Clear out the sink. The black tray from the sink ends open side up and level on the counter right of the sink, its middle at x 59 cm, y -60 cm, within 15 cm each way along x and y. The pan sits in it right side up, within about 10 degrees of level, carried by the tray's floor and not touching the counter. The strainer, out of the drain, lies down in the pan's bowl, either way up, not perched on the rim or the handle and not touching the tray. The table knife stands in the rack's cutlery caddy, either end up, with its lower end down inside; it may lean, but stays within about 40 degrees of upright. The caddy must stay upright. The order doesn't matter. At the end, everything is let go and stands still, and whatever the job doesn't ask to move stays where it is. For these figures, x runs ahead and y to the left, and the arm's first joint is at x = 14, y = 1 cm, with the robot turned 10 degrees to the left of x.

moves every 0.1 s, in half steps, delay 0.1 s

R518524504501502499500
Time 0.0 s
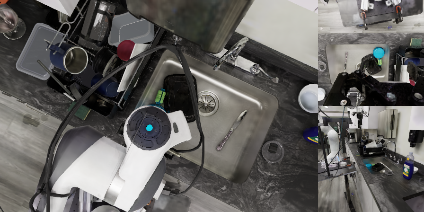C582 R493713254495600495411498545088e443653151

R537548506504502496500
R555568510507504496500
R547556504504502496500
R551558503504502496491
R557560506506500494491
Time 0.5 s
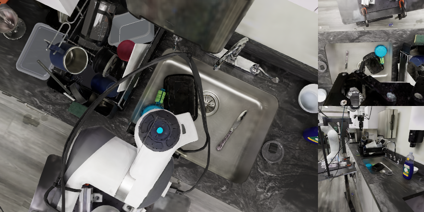C582 R498721255496600497412498547087e443653152

R564570507507500493494
R549554504506500494500
R551556503506500494500
R557558506507500493500
R565568506507500493500
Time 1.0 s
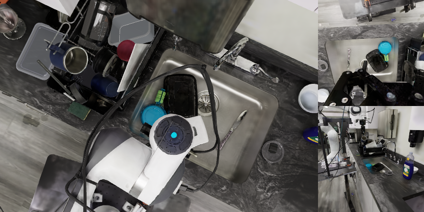C582 R506731257498600500413498549079e445652154

R568576506507500493492
R569580507507500493492
R571580509507500493494
R552556504506498494500
R552556504506498494495
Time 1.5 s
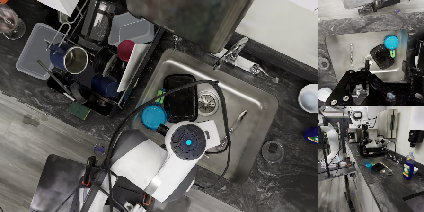C582 R517746259501600506414498551071e448649160

R557558506506500494500
R565568506507500493500
R551554503504500493500
R552558504503498494500
R557560506504498493500
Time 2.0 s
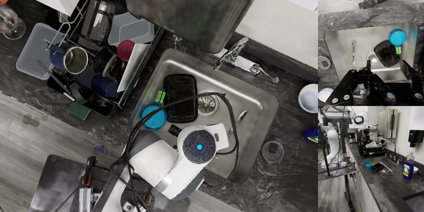C582 R525756260504600509415498553066e452648167

R564570507507500493500
R549554504504500496500
R551558506504500496492
R554560511507500496492
R562568514508500494494
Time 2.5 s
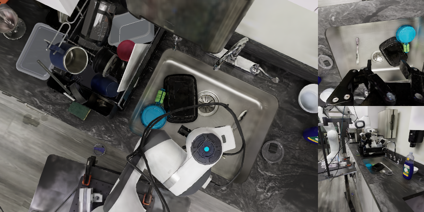C582 R535767261507599511416500554061e459647177

R566578513508502494500
R568582514507502496500
R568582517507502496500
R554556517504500496500
R557556520504498493492
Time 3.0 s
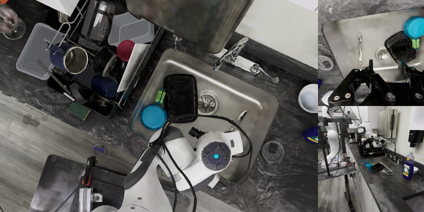C582 R544781261510598516417499556057e466648191

R561558521504498493492
R566566521507500493495
R555552519504500493500
R558558519504500493495
R564562519504500493495
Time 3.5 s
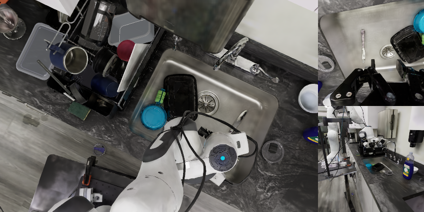C582 R553792263512597519418499558048e473652204

R571570517506500492500
R558554513504500493500
R559560514504500493500
R564562519506500494500
R571570520507500493500
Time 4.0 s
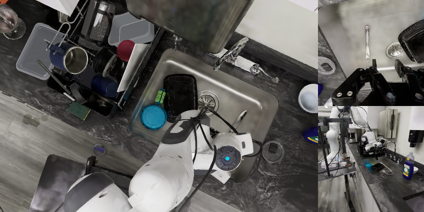C582 R561803265515596522419500559044e481659215

R558554516506500494500
R557562514506500494495
R557568517506500494495
R559578520507502493500
R557590517507502493500
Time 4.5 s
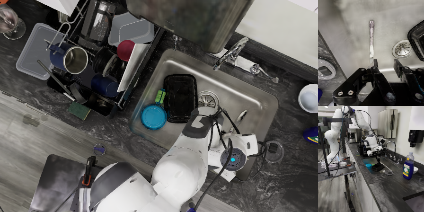C582 R569814266517596524420499560039e493668219

R552598516506502494500
R548602514506500494500
R541602513503500494500
R534602511503500494500
R528596511
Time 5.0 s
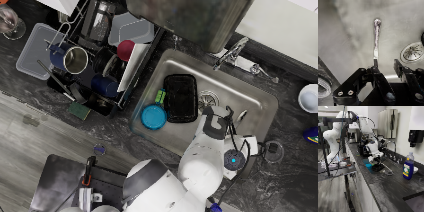C582 R575831267519595526420499560039e507681220

R524572513
R523562511
R520550511
R518542510
R516538507
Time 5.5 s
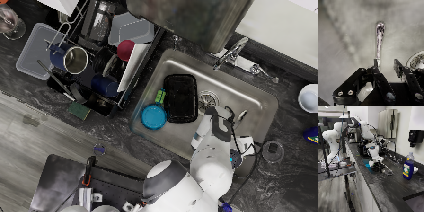C582 R576845267519595526420499560039e516694219

R514532506
R514526506
R516522504
R516520504
R516518504
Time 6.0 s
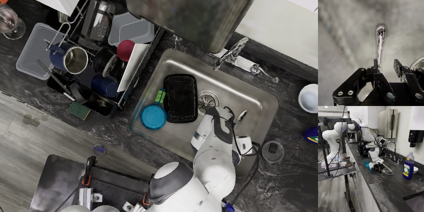C582 R576851268519595526421499561039e520699218

R513518504
R513512504
R513508504
R513502504
R513500504
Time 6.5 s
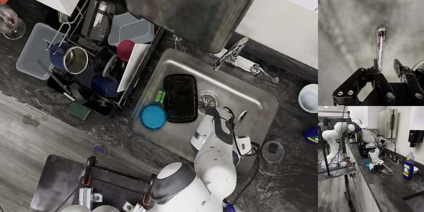C582 R576854268519595526421499561039e521702218

R513498504
R511498503
R510500501
R506500500
hold
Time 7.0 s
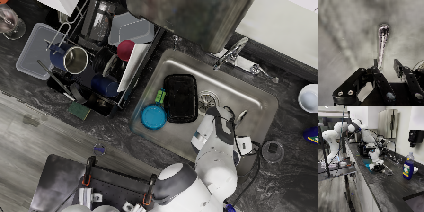C582 R577853268520594527420500561039e522703217

hold
hold
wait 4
R503514500500500500495
R506526500500500500495
R506528500
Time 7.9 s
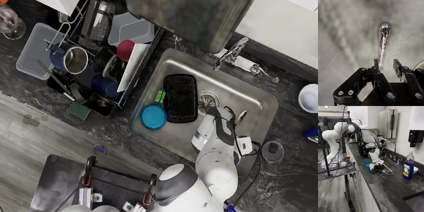C582 R578854268521594527420500560036e522704217

R507532499
R508530500501500501500
R510526501
R508524503
R506520503
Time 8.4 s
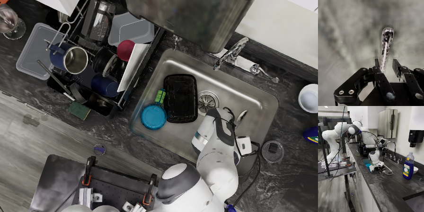C582 R578859268520594527420500560034e523708217

R506516503
R503514503
R503512503
R501512501
R501514501
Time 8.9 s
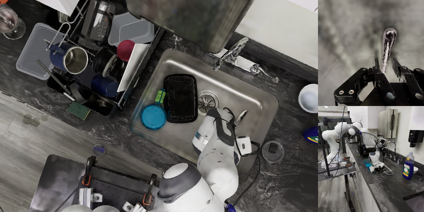C582 R579861268520594527420500560034e524711217

R500514500
R499514499
R499514499
R497514497
R497514497
R497514497
R497514497
R497514497
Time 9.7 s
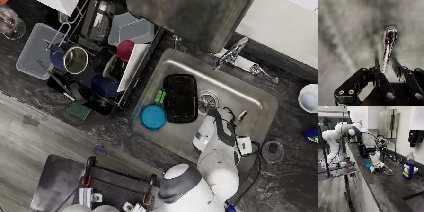C582 R579861269521594527420500560034e524711216

R497514497
R497514497
R497514497
R497514497
R497514497
R497504497
R497496497
R497496497500498500466
R497496497500498500466
R496496499499498501470
R492498500500500503479
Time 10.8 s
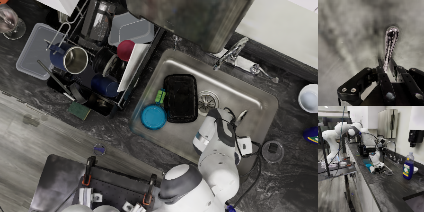C582 R580861268521594527420501560021e525711216

R490498501500498503489
R490498501500498503489
R490498501500498503489
R490498501
R490498501
R490498501
R490498501
R492498500
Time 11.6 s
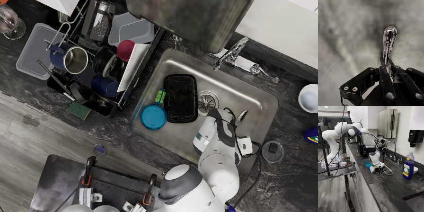C582 R580861268521594528420500560011e525711216

R494498497
R497498497
R499498496
R500498494
R500498494
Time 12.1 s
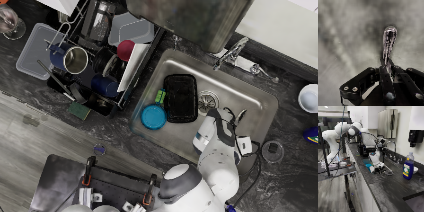C582 R579861269520594528419499559011e524710216

R501498496
R501498496
R501498496
R501498496
R501498496
R503498497
R503498497
R504498499
R504498499
R504452499
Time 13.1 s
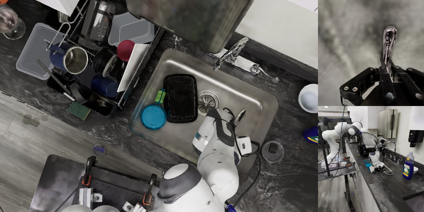C582 R579861268519594528419499558011e523709217

R504406499
R499362501494500503490
R490330507492498506490
R484360510493498504490
R466358511486498508490
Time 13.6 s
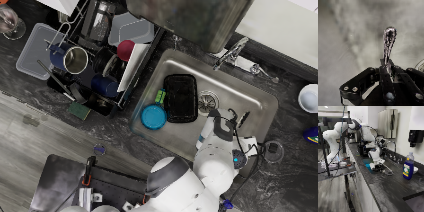C582 R580850266518595525419500559011e518699221

R452366500479494516490
R448360487469492520490
R445348487466492523490
R434348490465492521490
R425354490466490520490
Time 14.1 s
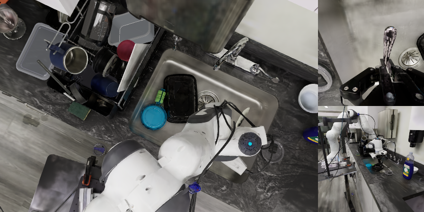C582 R574821267506599510417500556011e493677231

R415366491467490518490
R408374493467490518490
R401382497469490517490
R397388501472490514490
R393394505472490511490
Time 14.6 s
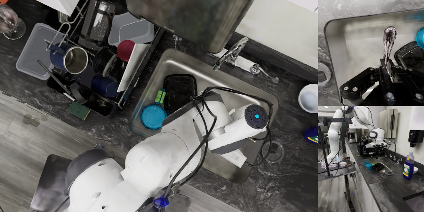C582 R557797265491599489416498554011e477663225

R388400507473490510490
R387402508475490508490
R387402508476490507490
R390402508476490507490
R392402508476490507490
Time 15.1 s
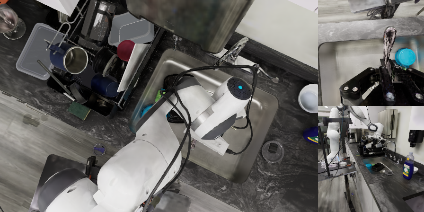C582 R535782265481594473414498551011e469656217

R394400510476490504490
R398398514476490504490
R401398517475490503490
R404398520475490503490
R405400521476488501490
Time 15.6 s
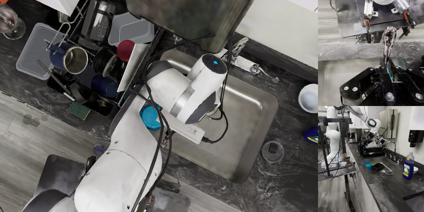C582 R508763265472585456413496549011e464652209

R404402522476488501490
R412414525480490500490
R421428528483494500490
R425440530486496500490
R453458527492496497490
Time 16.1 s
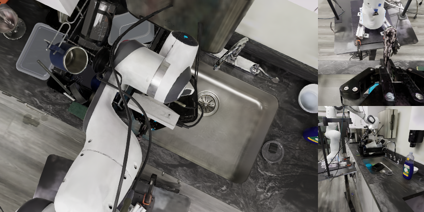C582 R489749265469576443411498545011e461651207

R452466531493496499490
R442468535493498499490
R428468538492498500490
R446476537493498496490
R443482539494496494490
